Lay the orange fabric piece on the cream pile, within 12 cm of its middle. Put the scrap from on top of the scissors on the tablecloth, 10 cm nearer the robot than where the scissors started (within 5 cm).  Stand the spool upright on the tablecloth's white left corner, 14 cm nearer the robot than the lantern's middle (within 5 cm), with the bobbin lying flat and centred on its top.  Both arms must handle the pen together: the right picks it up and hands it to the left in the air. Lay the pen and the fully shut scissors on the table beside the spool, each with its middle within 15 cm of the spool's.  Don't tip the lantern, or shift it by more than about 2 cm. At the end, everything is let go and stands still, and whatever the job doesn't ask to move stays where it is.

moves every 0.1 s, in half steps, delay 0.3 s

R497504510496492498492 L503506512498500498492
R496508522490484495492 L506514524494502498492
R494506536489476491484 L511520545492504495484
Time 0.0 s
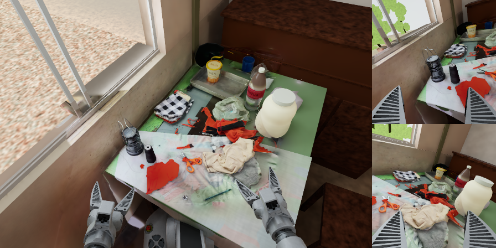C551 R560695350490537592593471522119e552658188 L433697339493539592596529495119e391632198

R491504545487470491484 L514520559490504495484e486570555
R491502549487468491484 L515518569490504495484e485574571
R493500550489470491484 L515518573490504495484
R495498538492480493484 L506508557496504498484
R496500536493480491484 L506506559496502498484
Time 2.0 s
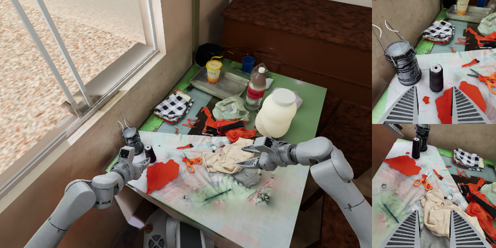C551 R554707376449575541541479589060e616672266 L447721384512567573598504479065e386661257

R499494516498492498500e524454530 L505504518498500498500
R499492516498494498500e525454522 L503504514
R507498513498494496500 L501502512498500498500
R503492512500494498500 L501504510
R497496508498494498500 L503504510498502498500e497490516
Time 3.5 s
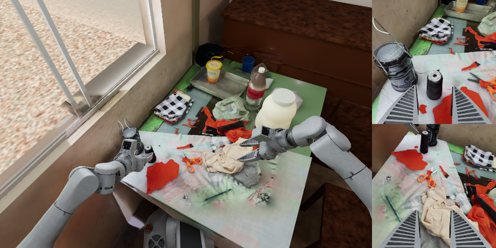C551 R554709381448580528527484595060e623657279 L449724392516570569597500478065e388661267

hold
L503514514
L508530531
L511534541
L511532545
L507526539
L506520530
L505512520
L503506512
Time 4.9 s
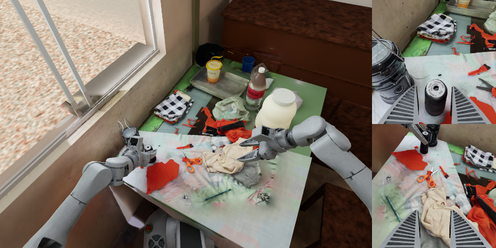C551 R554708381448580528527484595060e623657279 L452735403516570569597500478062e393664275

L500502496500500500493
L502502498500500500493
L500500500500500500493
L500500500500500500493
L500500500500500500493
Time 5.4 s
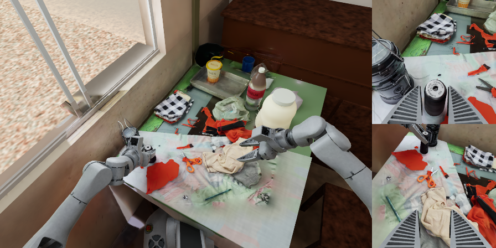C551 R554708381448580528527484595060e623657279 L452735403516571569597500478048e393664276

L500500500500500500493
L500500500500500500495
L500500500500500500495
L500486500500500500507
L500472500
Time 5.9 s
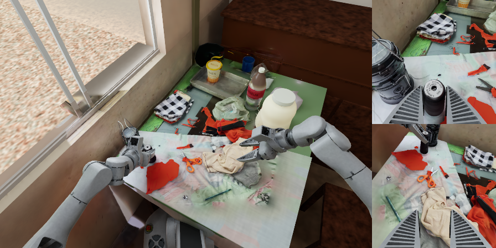C551 R554708381448580528527484595060e623657279 L452735403516571569597500478043e393664276

L500452500
L500438502
L502458502
L502484502
L502496500
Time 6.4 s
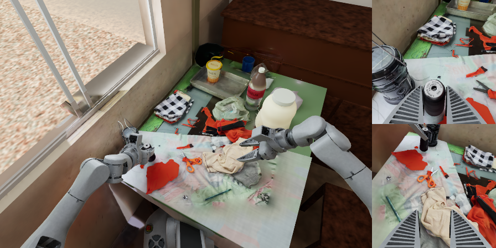C551 R554708381448580528527484595060e623657279 L452729403516571569598500478043e392663276

L502496500
L502496502
L502496502
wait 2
R497504510496492496500 L481500485
R497508520492484493500 L462500467
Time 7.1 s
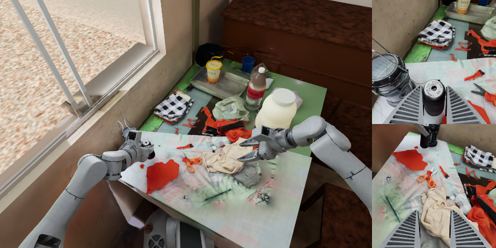C551 R554708381448580528527484595060e622657280 L452725403516571569597500478043e392662276

R503488540496484494500 L449506452498498500500
R501482542498486496500 L446510446
R498484536498488496500e488478551 L449512450498496502500
R498490532498488496500e489474549 L453522449
R504482534498488496500 L457526453
R502488528498490498500 L461528457498498500500
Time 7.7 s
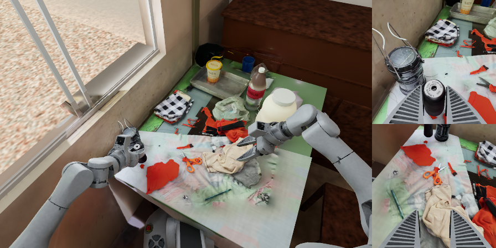C551 R553713383449585515514491599060e618656291 L441724395515570570598500479043e386658266

R498490524500494498500 L472524468
R499492518498494498500 L485528481
R497494514498492498500 L493530491
R498486522500492498500 L494528496
R497488516498494500500 L496524494
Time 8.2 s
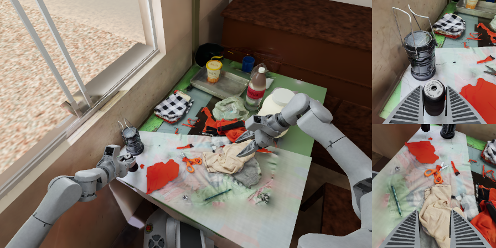C551 R553713388450587507505495600060e615651300 L432728387514571569598500481043e382653255

R499484518 L496520496
R499488514502496500500 L498518496
R498500506498494498500 L498514498
R497498510496494498500 L500510500
R497490518498492498500 L500508500
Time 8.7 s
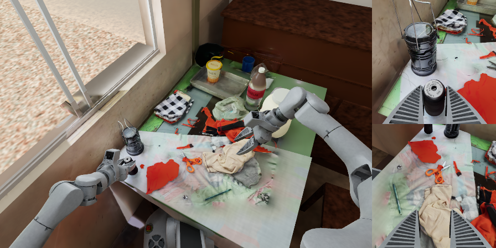C551 R553713390451587503500497600060e614645306 L431733385514571569598500481043e382654254

R497486520500492498500 L500508500
R495486518 L498506502
R495488512 L500506500500500500522
Re500490506 L500504500502500500522
L500502500502500500514
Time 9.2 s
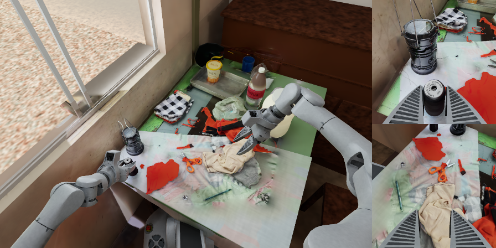C551 R553714392453588497494500600060e612640311 L431735385513571569598500481043e382654254

R500494504
hold
hold
hold
hold
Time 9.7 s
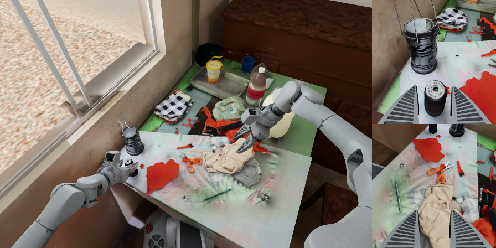C551 R552713392453588497494500600060e612639312 L431735385513571569598500481063e382654253

hold
hold
hold
hold
hold
hold
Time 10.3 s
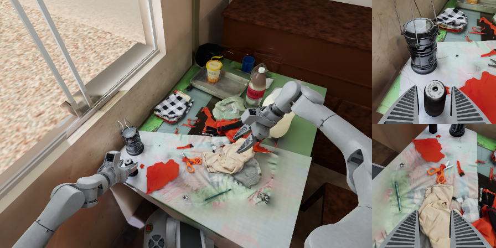C551 R553713392453588497494500600060e612639312 L431735385513571570598500481063e382654253

L497482484
L492464465
L498456438496502502500
L504454416494504502500
L535484428487514507500
L564524442481524511500
L552508476487522511500
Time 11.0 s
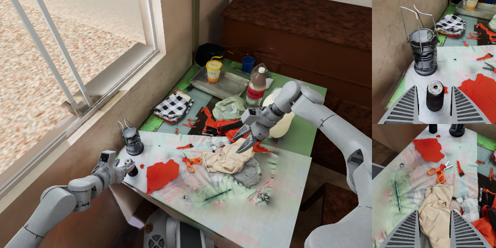C551 R553713392453588497494500600060e612639312 L430724379513569571598500481063e380649248

L547498489491520511500
L557502488489522511500
L553496494491522509500
L550490501493522510500
L561498492491522511500
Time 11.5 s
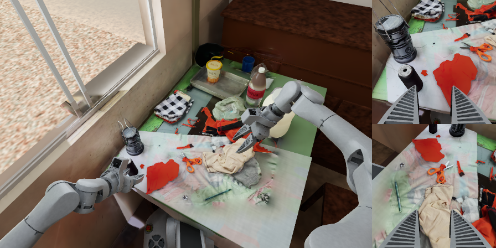C551 R553713392453588497494500600060e612639312 L444728366519579558593504464063e379643254

L556494498493520510500
L558496500493522508495e517496579
L563506492489524509495e524492588
L546494505493520512493
L552496504493522510493
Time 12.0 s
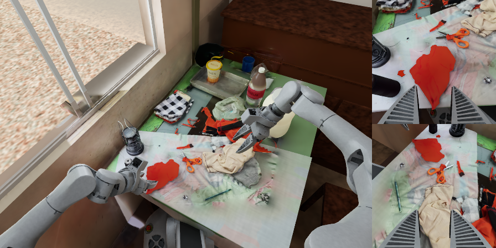C551 R553713392453588497494500600060e612639312 L459732361523586545584506445062e382647270

L563510492489526511493e538478595
L548506497491520509493e529464580
L543492517495518508493
L556508502491524509493
L548504497491522507493e543456573
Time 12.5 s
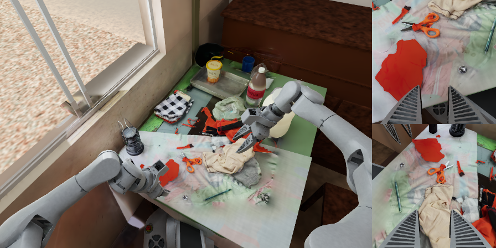C551 R553713392453588497494500600060e612639312 L474737355522593529570506428050e390646291

L541498511495518508493e545452567
L542504507493518508500
L544502507495518508500
L532504502495514508500
L524502502496512506500
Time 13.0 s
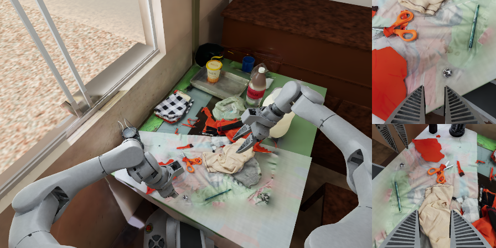C551 R553713392453588497494500600060e612639312 L485742352519597516555503417037e401637308

L518502501498510504500e532466528
L516502501498508504500
L515496511500506502500
L512500505
L506502496498504504500e523464518
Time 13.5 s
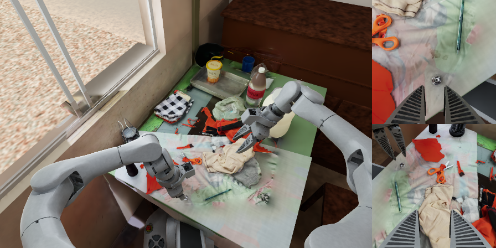C551 R553713392453588497494500600060e612639312 L492744350516598509546501411036e411632318

L504504498498504504500e525454522
L513490515500504500500
L511494511
L504498502500502502500
Le515472509
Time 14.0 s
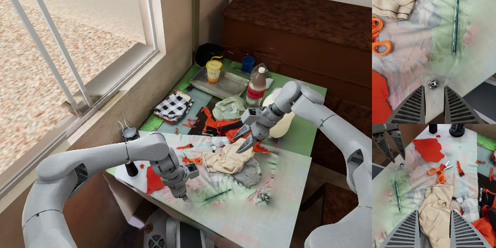C551 R553713392453588497494500600060e612639312 L495745350515599507542500409036e416626322

Le511472509
L503490512
L504494506
hold
hold
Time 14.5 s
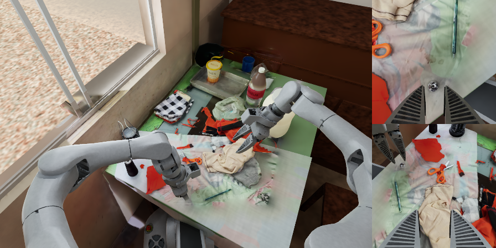C551 R553713392453588497494500600060e612639312 L496746350514599506541500409036e419622324

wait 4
L496516498
L496532498
L498538498e512498505
L500536498e516492507
L505514512
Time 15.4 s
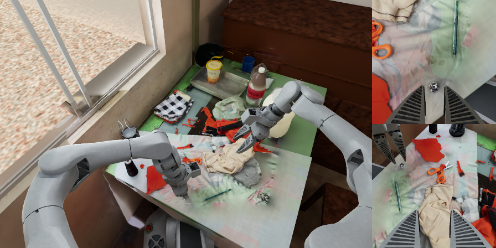C551 R553713392453588497494500600060e612639312 L496747351514599506541500409036e419622324

L505508512
L502508506
L502506502e512482507
L502504500500500500495e512482507
L500500500500500500495
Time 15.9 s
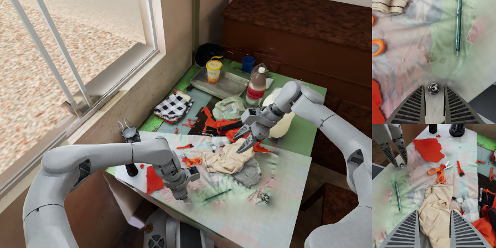C551 R553713392453588497494500600060e612639312 L495753350514599506541500409036e421622324

L500500500500500500495
L500498502500500500495
L500498504500500500495
L500498502500500500495
L500498504502500500495
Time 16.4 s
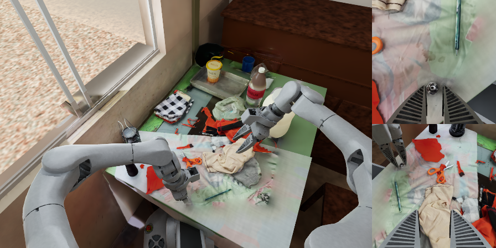C551 R553713392453588497494500600060e612639312 L495754349514599505541499409029e421622325

L500498504502500500495
L500498502500500500495
L500500500500500500495
L500500502500500500495
L500500502502500500495
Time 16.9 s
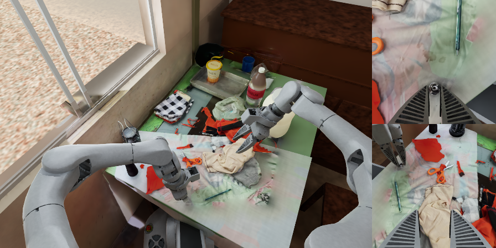C551 R553713392453588497494500600060e612639312 L495753349514599505541499409020e421622325

L500492500500500500495
L500484498500500500508
L479470507
L461458515e476446492
L436442528e461428483
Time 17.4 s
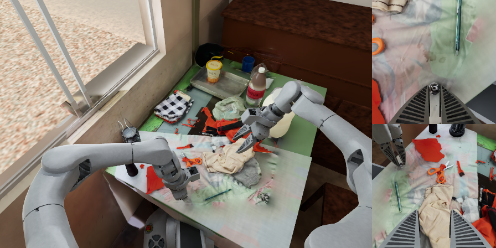C551 R553713392453588497494500600060e612639312 L495752349514599505541499409019e420620324

L427424541
L427436541
L430454529502496500500
L434462526500494500500
L457476519e485464485
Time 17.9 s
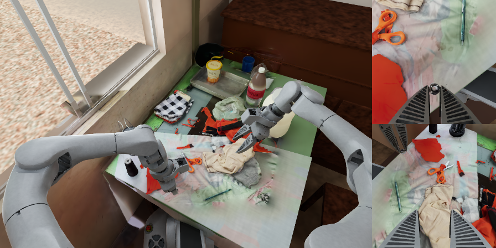C551 R553713392453588497494500600060e612639312 L483740354515599505541499409019e413609321

L455480519502494502500e487464485
L450472529502494500500
L438470532502492498500
L460480521502494498500
L458482521502494500500
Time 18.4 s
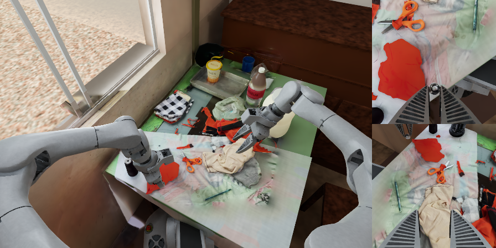C551 R553713392453588497494500600060e612639312 L469733358513599505544498410019e405601315

L446480524502494500500
L434474529502494500500
L458480521e491476483
L460480523502494498500
L454474527502494498500
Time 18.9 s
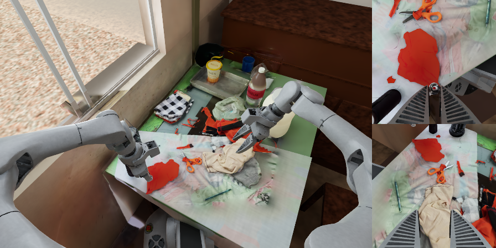C551 R553713392453588497494500600060e612639312 L455728363513599506549499413019e400597309

L446476528502494500500
L458482523
L467484520502496498500
L471486516
L475490512502496500500
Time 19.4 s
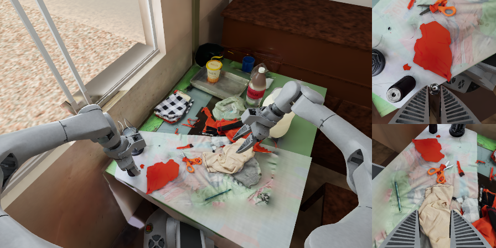C551 R553713392453588497494500600060e612639312 L443723367513599506552499415019e397593305

L481492511
L483494509
L485494507
L489494507
L489496507
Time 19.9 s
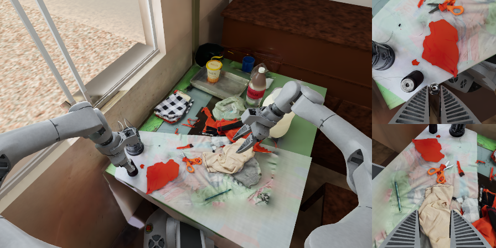C551 R553713392453588497494500600060e612639312 L437721370513599507555499416019e395591303

L491496507500498500500
L491496507
L494498506
L496500504
hold
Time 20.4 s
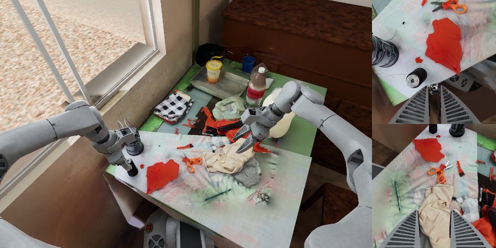C551 R553713392453588497494500600060e612639312 L434720371513599507555499417019e395591302

hold
hold
R476508502500502500500 L495500510
R452514505498506498500 L495500516
R434520501498508498500 L495500516
R428522499498510498500 L495502514
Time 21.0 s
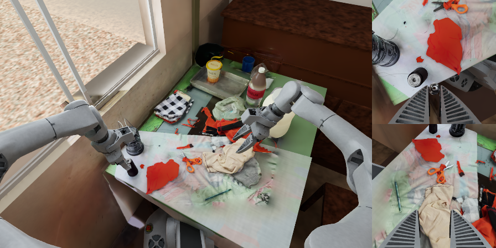C551 R552713393453588498494499600060e612639312 L434719372513599507556499417019e395591302

R432522495498508498500e483494517 L495504510
R430524495498508496500e479494521 L497506512
R427510509500508496500 L495506516
R426514503498508498500 L495506516
R428520499498508498500 L495506516
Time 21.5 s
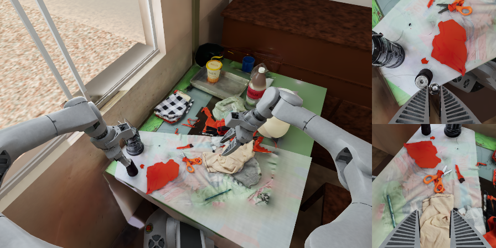C551 R537719393455589500502501600060e608640316 L432719376513599508556499417019e397591304

R428524499498508498500 L495506516
R426524497498508498500 L493506514
R426524499498510498495 L495508510
R426528499498510498495 L498510506
R430530497498510498495 L500512502
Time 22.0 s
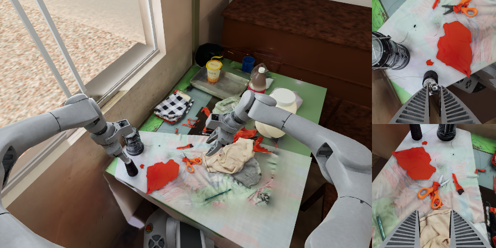C551 R520723395458591504510501599060e599642322 L431719380513599508556499417019e399591307

R430532497498512496495 L500512502
R428534497498512496495 L498512504
R428534495498512498495 L498512504
R430538495498512498495 L500512500
R436540494496510498495 L500510498
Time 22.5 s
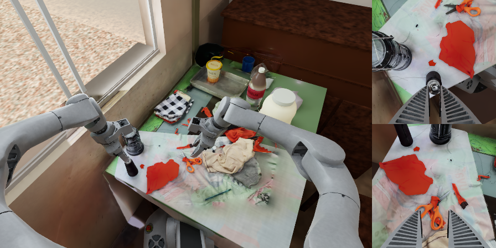C551 R504730397462592508521500598051e586647327 L430721382513599508556499417019e400592308

R442534492496508498495 L500510498
R454524495498508498495 L500508500
R462520493498506500495 L500508500
R468518494498506500495 L500508500
R474514494498504500495 L500508498
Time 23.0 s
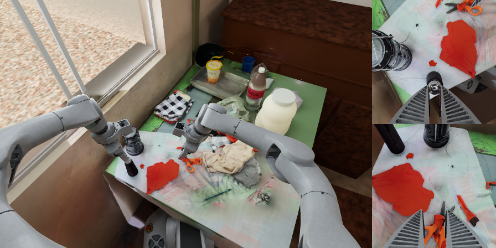C551 R490738397466593511530500595041e570652328 L430723383513599507556499417019e401593309

R476512494498504500495 L500506498
R482510497498504500495 L500506498
R484508495 L502506498
R486506497 L502506498
R486506497 L502504500
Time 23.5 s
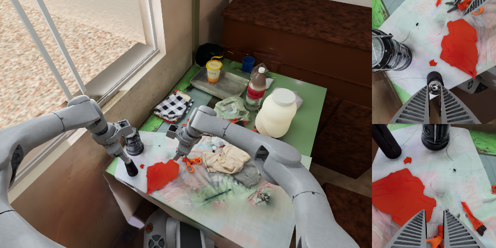C551 R484741397468594512534500594032e562654328 L430723383513599508556499417019e401593309

R486506499500502500500 L502504500
R486506499
R490506497e498494504
R496504498e504492504 L500502500500500500514
R500496506 L500500500500500500513
